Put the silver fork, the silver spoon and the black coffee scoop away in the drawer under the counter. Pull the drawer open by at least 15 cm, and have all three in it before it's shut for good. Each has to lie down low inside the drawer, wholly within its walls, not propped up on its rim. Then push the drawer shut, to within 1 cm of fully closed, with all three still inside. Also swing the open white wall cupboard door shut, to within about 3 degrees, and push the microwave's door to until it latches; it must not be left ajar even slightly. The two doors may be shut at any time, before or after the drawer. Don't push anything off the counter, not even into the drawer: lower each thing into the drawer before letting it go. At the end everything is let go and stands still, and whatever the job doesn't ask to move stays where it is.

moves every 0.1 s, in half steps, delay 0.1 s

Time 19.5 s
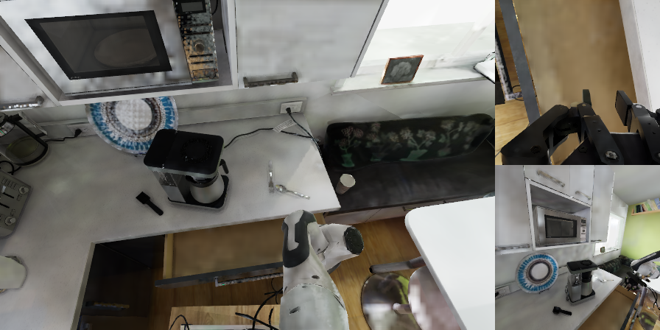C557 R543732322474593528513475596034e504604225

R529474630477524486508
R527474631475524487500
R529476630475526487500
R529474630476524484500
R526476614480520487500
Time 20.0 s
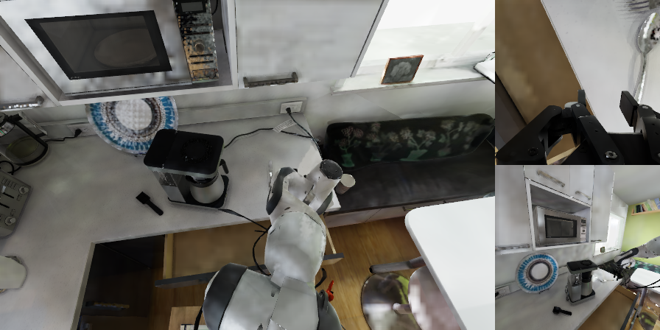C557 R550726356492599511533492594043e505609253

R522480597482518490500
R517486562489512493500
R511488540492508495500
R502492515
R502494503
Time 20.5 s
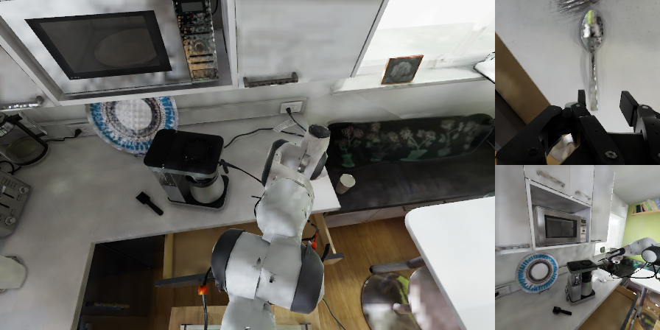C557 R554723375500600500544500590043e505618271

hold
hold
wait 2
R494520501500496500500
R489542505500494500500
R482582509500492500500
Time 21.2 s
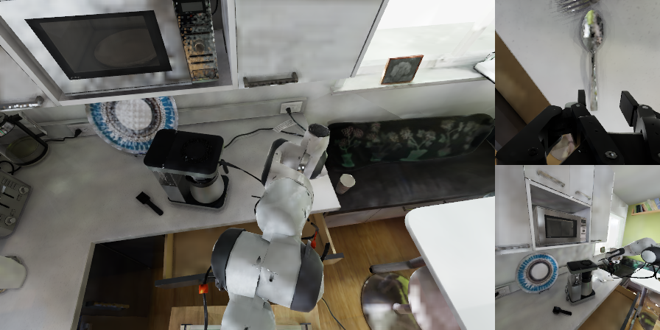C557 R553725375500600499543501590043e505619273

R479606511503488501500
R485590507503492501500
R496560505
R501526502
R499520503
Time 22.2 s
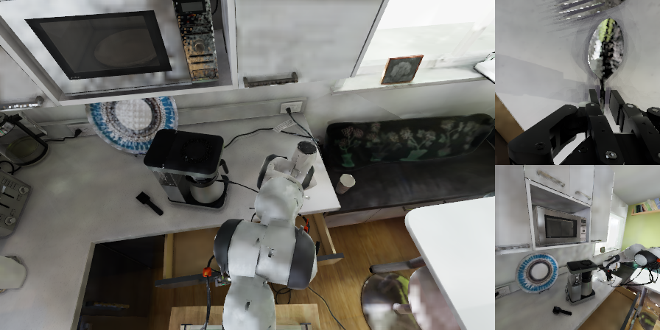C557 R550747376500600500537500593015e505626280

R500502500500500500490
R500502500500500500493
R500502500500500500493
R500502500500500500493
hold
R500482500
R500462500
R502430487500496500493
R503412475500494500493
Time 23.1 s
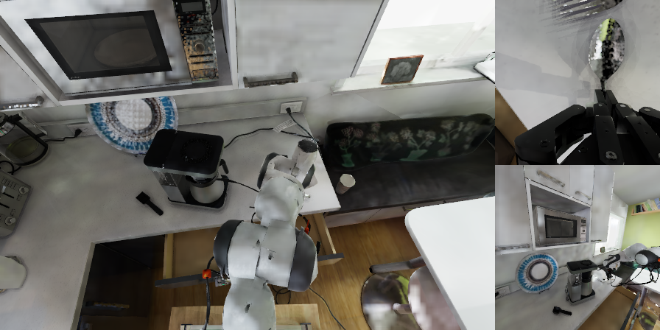C557 R550743376500600500537500593007e505624278

R506440430500482500493
R508476396498472501493
R511506371500468500493
R515504373503466501493
R513510372503466501493
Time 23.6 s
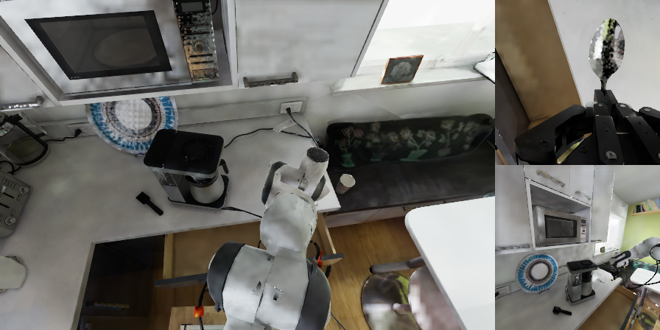C557 R553733354500600499516501599007e505612261

R514518374502466499493
R509554398502472499493
R506584419502478499493
R505616462502488499493
R501626490
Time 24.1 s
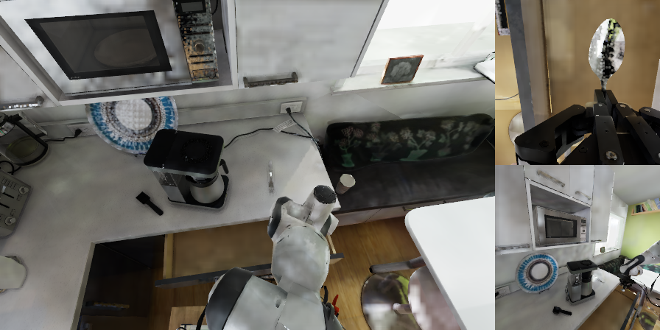C557 R556747327500600499490501600007e506608250

R498628508
R501626506
R505606504
R503590505
R500560507
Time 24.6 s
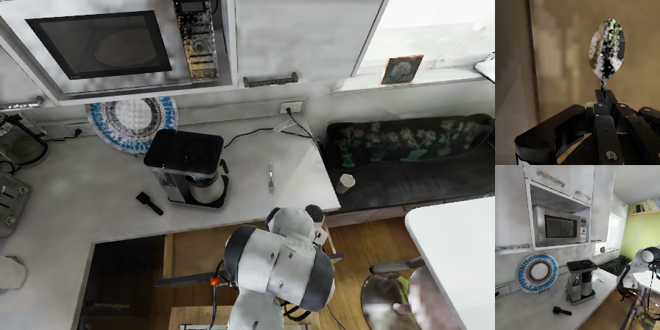C557 R556779326501600499489501599007e511621274

R500542504
R500524504
R502520503
R502512503
R501504502
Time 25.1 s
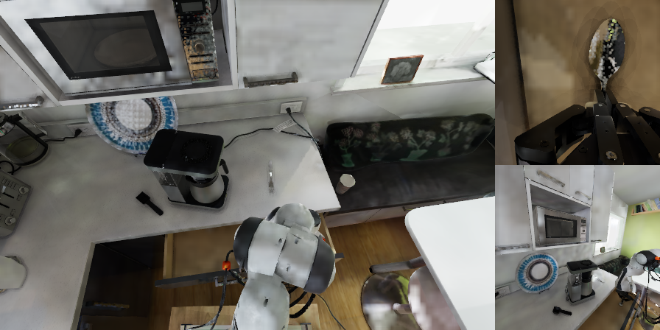C557 R556788326500600500490500599007e515628280

R501498502501500502523
R501498502501500502523
R501498502500500500522
R498498501500500500512
hold
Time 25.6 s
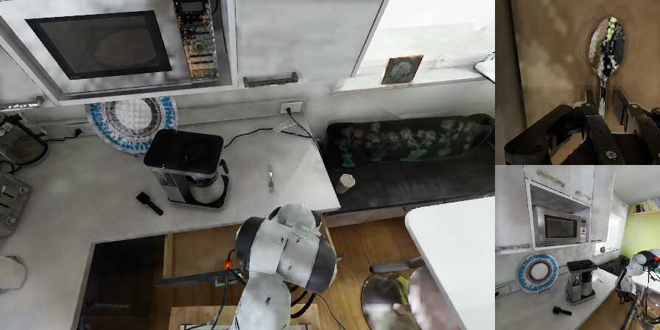C557 R556789327500600500489500599028e516629281

hold
hold
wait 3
R500480500
R500458500
R499412498
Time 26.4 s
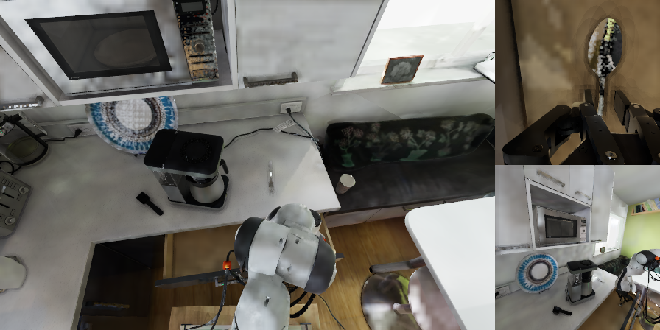C557 R556787327500600500489500599030e514627278

R498384497
R496368498
R498372497
R495378508497494499500
R491380520497486499500
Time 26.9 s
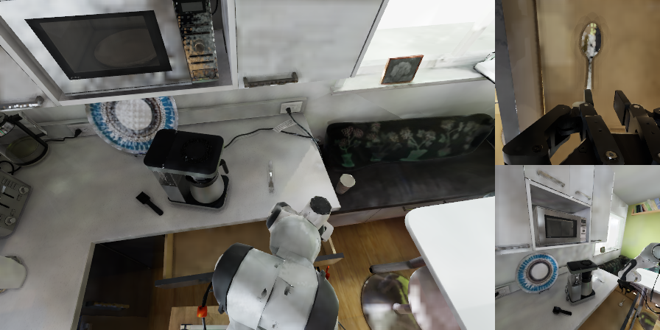C557 R555756328500600501488499599030e507612259

R479396553497472499500
R470414577499460498500
R461450600499452498505
R461470604497450499505
R464484605498448501507
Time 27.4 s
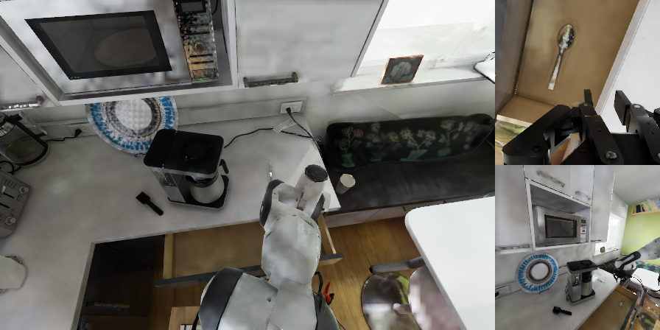C557 R548733345501600501455500589033e503608251

R463482608498448501500
R461480604500448500505
R460480607500448500500
R460482607498448501500
R462482606498448501500
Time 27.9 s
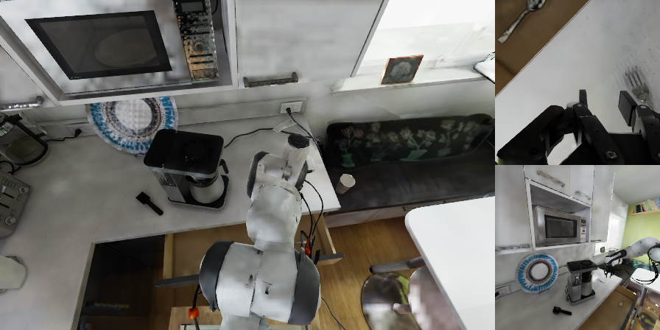C557 R537728372501600501417500556041e501615267

R462480606498450501505
R463482603498450501505
R468486588498458501505
R476488576500466500500
R487492548500476500500
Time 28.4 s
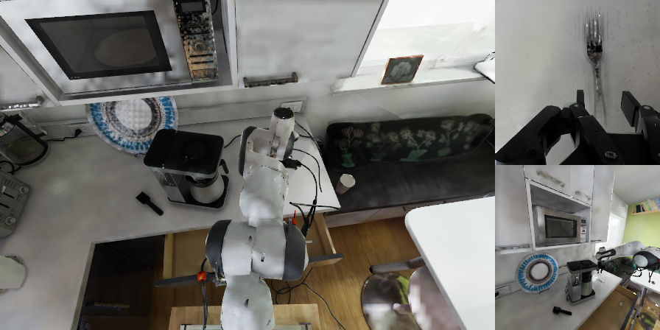C557 R527723397500600500401500515046e501627282

R490494530500486500500
R496498512
R499500506
hold
hold
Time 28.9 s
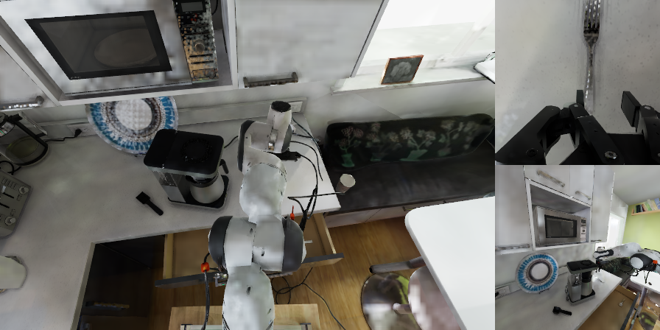C557 R525722402500600500400500506046e501632286

hold
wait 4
R501522494
R503544489
R505584481
R504604476
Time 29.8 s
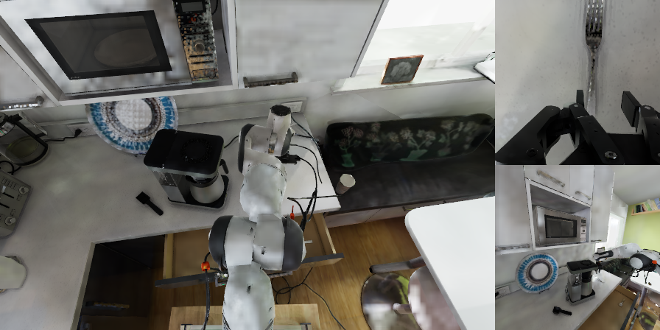C557 R525729401500600500400500506046e501633287

R501588483
R500558496
R498526501
R500522500
R501514502500500500460
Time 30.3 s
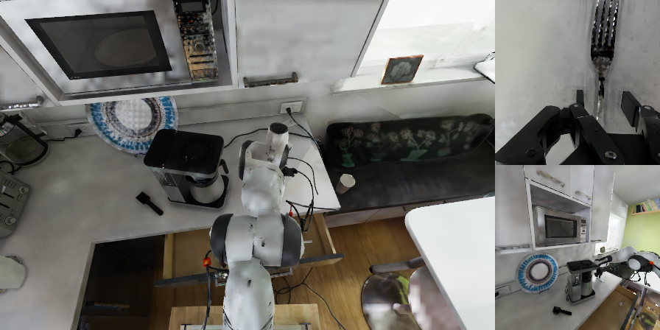C557 R526746398500600500400500506046e501635289

R498506501500500500460
R498498501500500500460
R499500498500500500467
R500500500500500500477
R500502500500500500487
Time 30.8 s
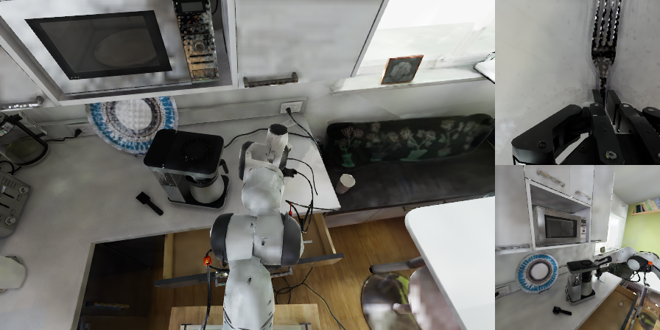C557 R526747398500600500400500506010e501636290

R500502500500500500493
R500502500500500500493
R500502500500500500493
hold
R500480500
R500458500
R496428486500502500493
R492414472500506500493
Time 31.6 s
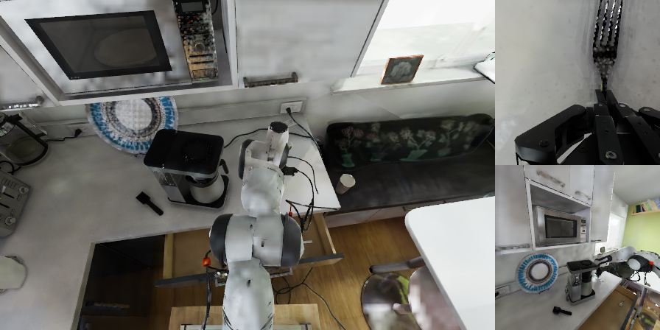C557 R526742398500600500400500506006e501633287

R481444427500516500493
R470476391500524500493
R465504368501528497493
R465502371502530499493
R465502371500530500493
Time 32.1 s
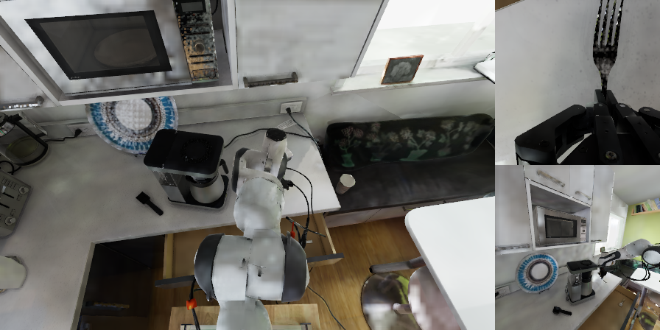C557 R519733376500600499403500526006e498617269

R468502372502528499493
R465502371501528497493
R463502372502530499493
R466504373502530499493
R469508374503528498493
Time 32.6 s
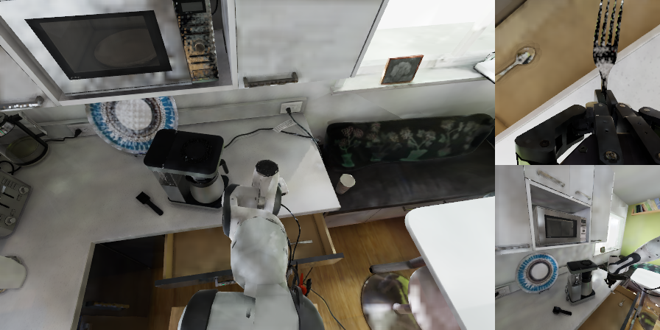C557 R510734342499600499414500552006e498605245

R469540390501524497493
R473568406501522497493
R487608449501512497493
R496624482503504498493
R502634503
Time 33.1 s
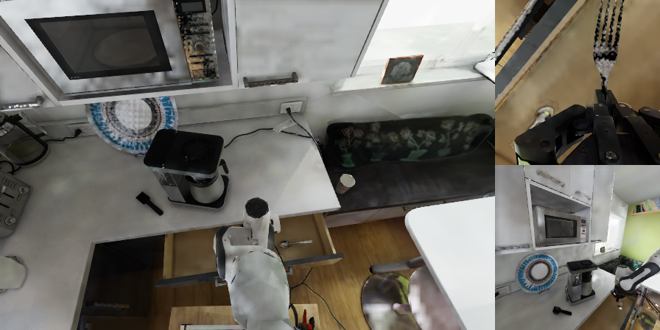C557 R503750319500600499425501567006e498605236

R499632506
R497614507
R495602508
R500574507
R499550506
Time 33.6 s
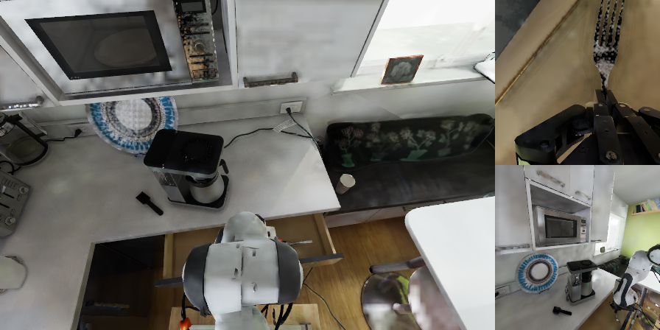C557 R504782319501600500426501567006e494617270

R498528504
R495522503
R498514504
R498506504
R498498504501500502523
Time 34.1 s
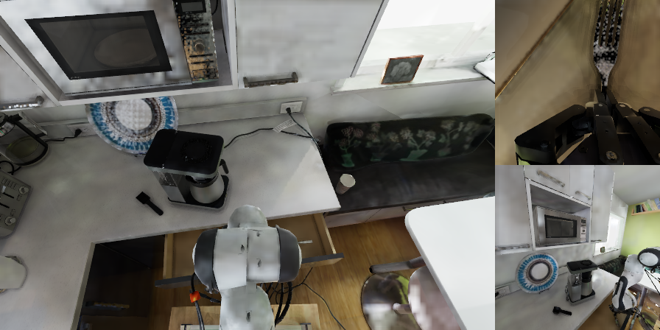C557 R504789319501600500426501567006e496623278

R498498501501500502523
R498498501500498500523
R497498502500498500513
hold
hold
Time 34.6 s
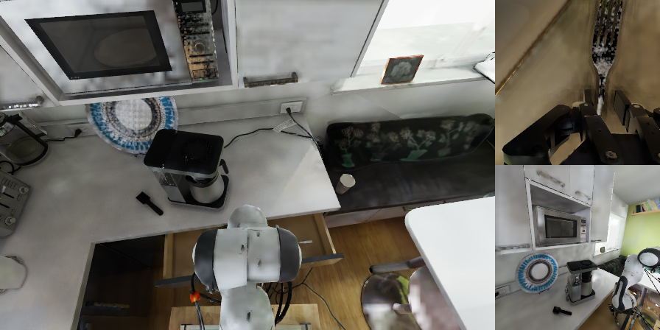C557 R503789319500600500425500567030e496623278

hold
hold
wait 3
R500478500
R500456500
R501406497
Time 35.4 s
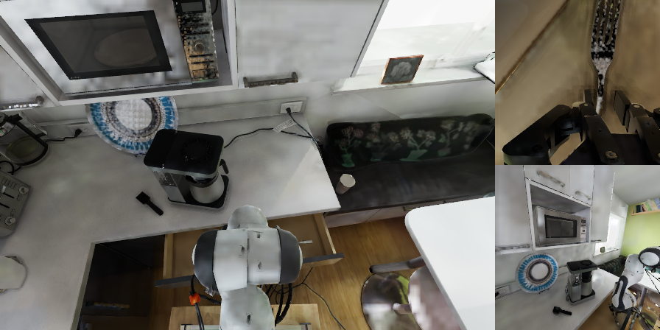C557 R504786320500600500425500567030e496621274

R499376494
R496358493
R499364491
R486374500501494497500
R464378506501486494500
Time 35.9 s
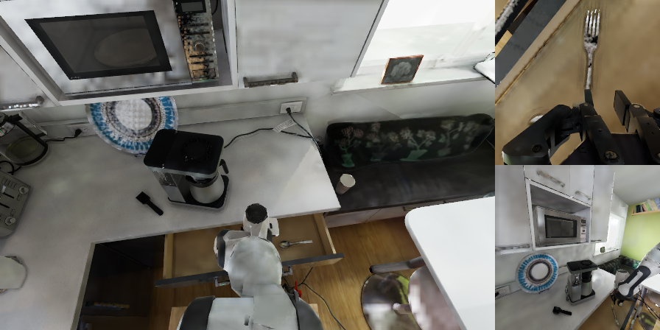C557 R503754320500600501424500566030e497605242

R421404516502474492500
R399428523504466488500
R376464532507460489500
R375480533509456488500
R375488533509456488506
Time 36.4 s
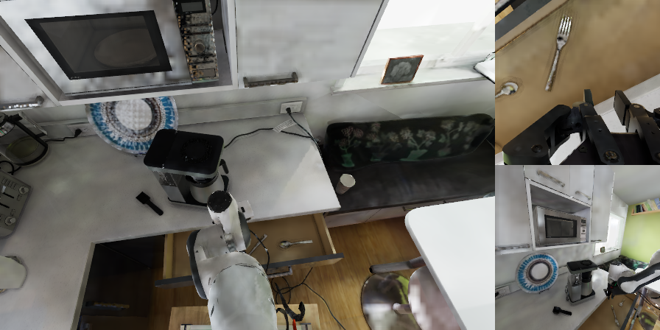C557 R479733325508599507408504539030e498603226

R372488537508456486506
R371486535508456486506
R372486537508456486500
R374486536507456489500
R374488536507456489500
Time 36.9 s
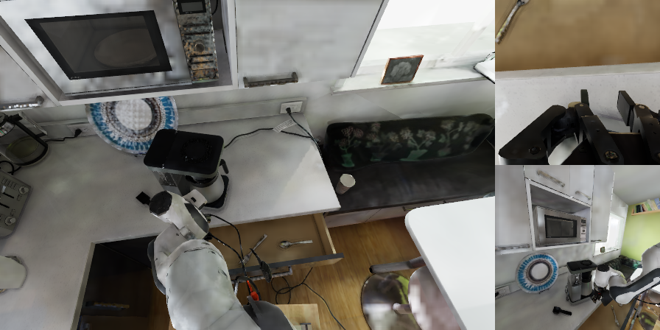C557 R445729334514597520401515498038e489604236

R371486535508456486505
R368486535508454486505
R370486536508454486505
R372486537509456488500
R372488537509456488500
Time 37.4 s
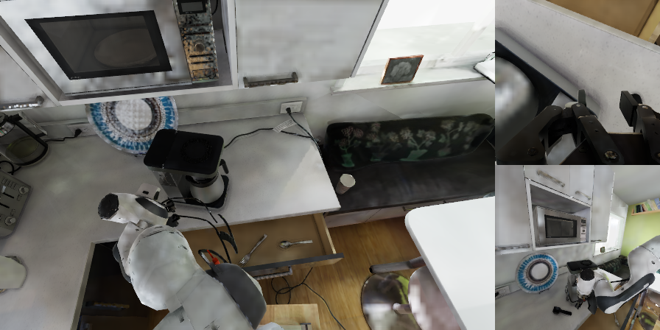C557 R411725343514593533414528458043e477608248

R370488533506456487500
R392490531505464490500
R408492526506470491500
R441494515503480493500
R460498508502488496500
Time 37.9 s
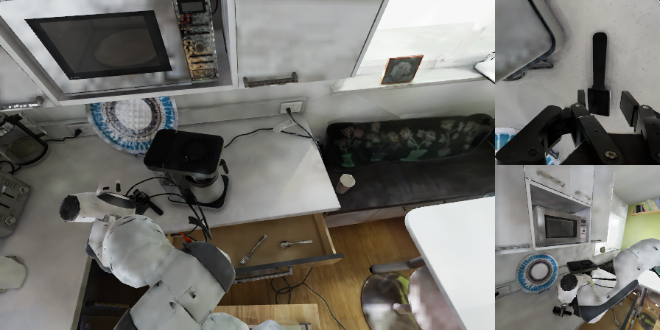C557 R383722350510590543436539434044e466616257

R483500503501494497500
R493504500
R497504499
R496502498
R496502498
R497502499
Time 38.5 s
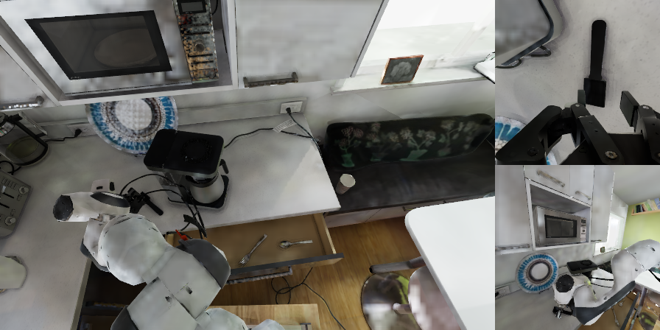C557 R380721351510589544439540432044e464618259

hold
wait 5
R495512510492500495506
R490522522484500489506
R477540547472502477512
R479530539478502483507
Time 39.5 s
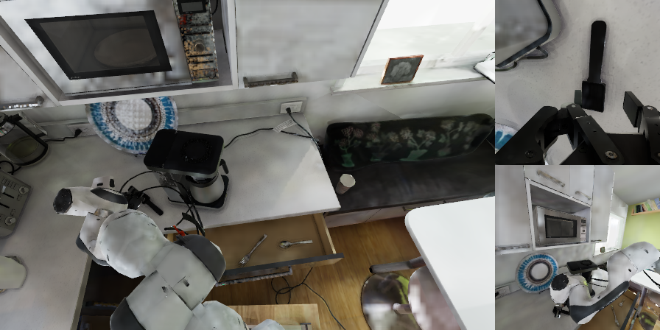C557 R379725354515592537441538429051e460622263

R476530541477502481505
R487520525481500484500
R487534532475502483504
R490532525482500490500
R492528529482502490500
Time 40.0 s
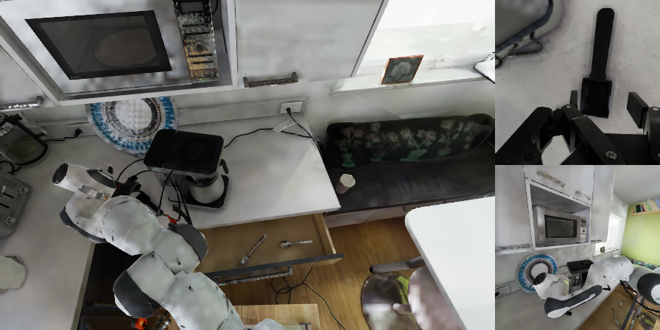C557 R375734363529594518446532422060e447644276

R494520520482500490500
R502530511482502494500
R509544506488504500500
R515528505494502501500
R511514503
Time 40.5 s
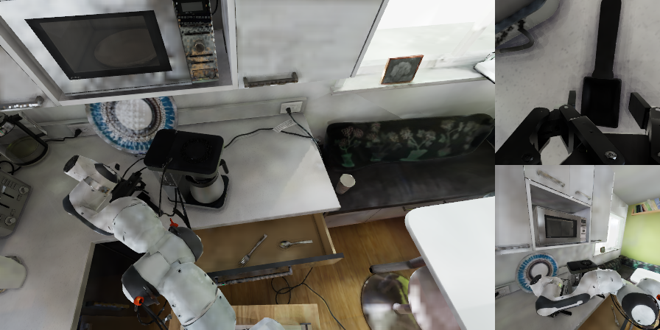C557 R376743366534594506446524419062e440665282

R502510499500500500460
R502508499500500500460
R504500502500500500460
R504498502500500500460
R503500501500500500460
